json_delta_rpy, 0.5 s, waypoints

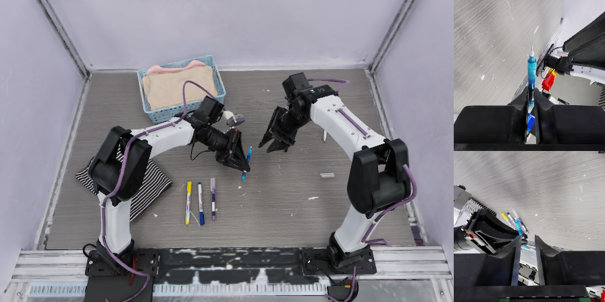R 311 -112 146, 12 43 -89, -34 -83 -45, 25. L 257 -51 113, -22 -83 -52, -12 -50 86, 8. Camera -159 -9 949, 49 1 -87, 0 -100 -2

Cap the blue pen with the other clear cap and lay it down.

{"right": {"position": {"x": 2.0, "y": -69.6, "z": 6.8}, "rotation": {"roll": -6.1, "pitch": 4.6, "yaw": -17.1}, "grip": 0.44}, "left": {"position": {"x": -38.4, "y": 8.8, "z": -5.8}, "rotation": {"roll": 1.5, "pitch": -0.7, "yaw": -14.5}, "grip": 0.00}}
